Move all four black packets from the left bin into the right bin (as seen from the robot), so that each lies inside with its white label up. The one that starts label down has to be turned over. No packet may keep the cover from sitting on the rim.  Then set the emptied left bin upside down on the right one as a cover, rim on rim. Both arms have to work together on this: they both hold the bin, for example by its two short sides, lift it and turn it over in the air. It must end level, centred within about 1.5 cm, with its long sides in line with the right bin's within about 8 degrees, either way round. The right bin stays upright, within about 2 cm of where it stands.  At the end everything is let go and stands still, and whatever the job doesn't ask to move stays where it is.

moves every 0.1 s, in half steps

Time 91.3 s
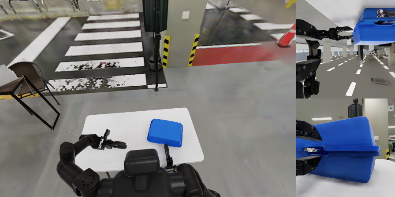C549 R531796367489500599500600500037e581745258 L448767354599500489500400500046e373708310

R500512500
R500510507
R502504513
R503500515
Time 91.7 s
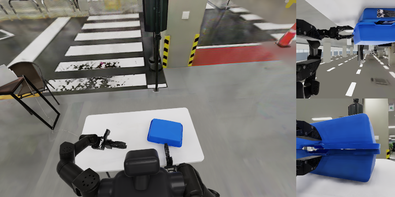C549 R531797369489500599500600500037e580745259 L448767354599500489500400500046e373708310

R505502514
R506502515
R507502517
R506502513
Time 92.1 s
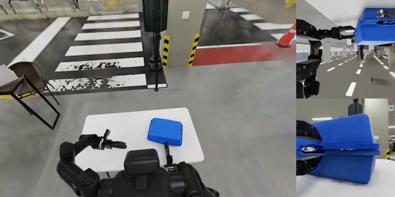C549 R531797372489500599500600500038e580746260 L448767354599500489500400500046e373708310

R503504505
R501504502
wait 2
R499502491
R497502478
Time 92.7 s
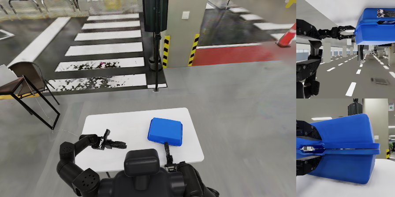C549 R532798371490500599501600500038e580746260 L448767354599500489500400500046e373708310

R490492451
R483482434
R484484441
R486448449
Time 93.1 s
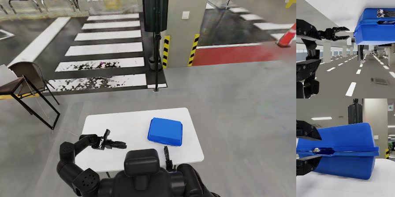C549 R530794361490501599501600499038e581743254 L448767354599500489500400500046e373708310

R486406449
R488436465e515474465
R493480486e498492480
hold
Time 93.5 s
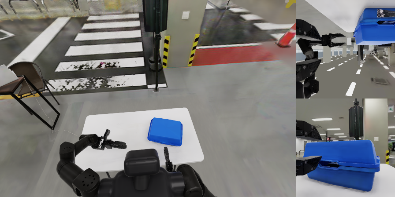C549 R528784355490501599500600499038e584739249 L448767354599500489500400500046e373708310

hold
hold
hold
hold
hold
